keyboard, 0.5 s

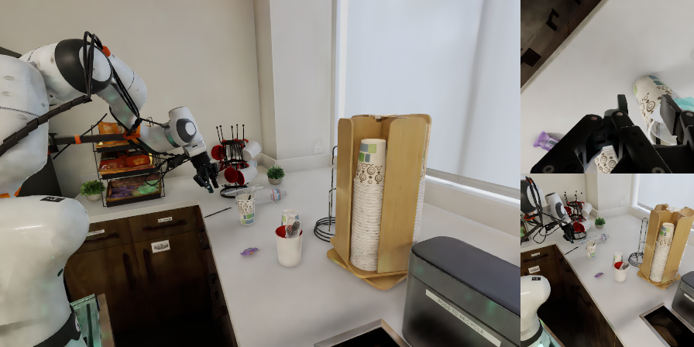R -219 336 1017, 27 96 8, 41 -19 89, 38. Camera 521, -2 27 96, 100 6 0

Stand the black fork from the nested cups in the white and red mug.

> d126 f1 w1 i7 e26 j16
